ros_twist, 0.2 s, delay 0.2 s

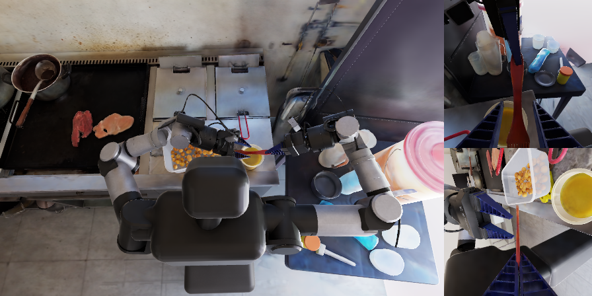R 258 -222 427, 0 87 -49, -9 -49 -87, 5. L 269 -152 409, -16 -91 -38, -98 18 0, 42. Camera -39 -37 1279, 35 -1 -94, -3 -100 0

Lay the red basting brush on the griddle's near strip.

right_twist: {linear: {x: 0.005, y: 0.017, z: 0.008}, angular: {x: 0.00, y: 0.00, z: 0.00}}
right_gripper: {position: 0.000}
left_twist: {linear: {x: 0.000, y: 0.000, z: 0.000}, angular: {x: 0.00, y: 0.00, z: 0.00}}
left_gripper: {position: 0.042}
